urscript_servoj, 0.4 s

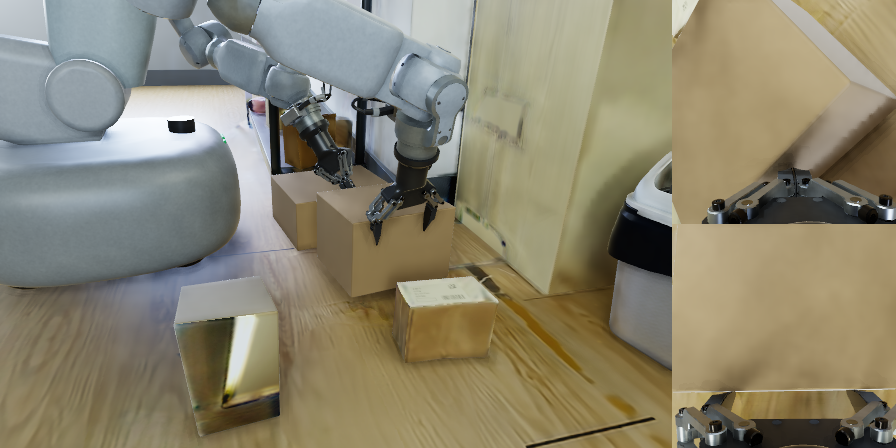R joints -22 38 -20 55 -13 18 -65, 478 -418 141, 5 30 -95, 99 14 10, 97. L joints 31 -88 38 -68 50 21 39, 454 -233 138, 41 -47 -78, -68 41 -60, 0. Camera 159 -1120 507, 25 88 -41, 96 -27 1
servoj([-0.3874, 0.6648, -0.3518, 0.9637, -0.2198, 0.3058, -1.1388]) # right
rq_move(0) # right
servoj([0.5381, -1.5406, 0.6696, -1.1925, 0.8705, 0.3749, 0.6791]) # left
rq_move(255) # left

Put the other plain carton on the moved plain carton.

servoj([-0.3935, 0.6555, -0.3426, 0.9997, -0.2010, 0.3016, -1.1376]) # right
servoj([0.5186, -1.5355, 0.6880, -1.2233, 0.8459, 0.3836, 0.6652]) # left
